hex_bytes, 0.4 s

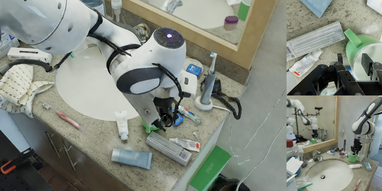R 47 799 518, -3 100 4, -57 -5 82, 39. Camera 874, 0 80 60, 100 0 0

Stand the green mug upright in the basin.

8018008038008008008C4
